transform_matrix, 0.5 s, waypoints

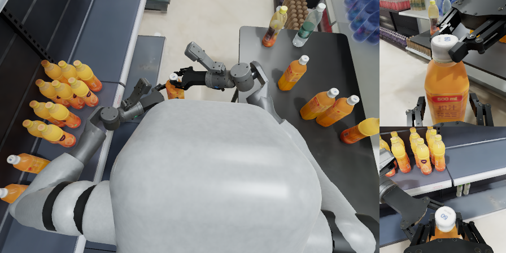R 459 128 251, 21 88 -43, 97 -23 1, 31. L 446 149 166, 64 -73 -23, -75 -66 1, 71. Camera 17 26 894, 37 4 -93, 11 -99 0
right matrix: 0.095 0.972 0.213 0.459 0.419 -0.233 0.878 0.128 0.903 0.006 -0.429 0.251; gripper: 0.031
left matrix: 0.164 -0.747 0.644 0.446 -0.168 -0.665 -0.728 0.149 0.972 0.011 -0.234 0.166; gripper: 0.071

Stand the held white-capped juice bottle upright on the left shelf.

right matrix: 0.094 0.973 0.213 0.459 0.419 -0.233 0.878 0.128 0.903 0.007 -0.429 0.251; gripper: 0.000
left matrix: 0.158 -0.747 0.645 0.460 -0.169 -0.664 -0.728 0.133 0.973 0.007 -0.231 0.169; gripper: 0.021
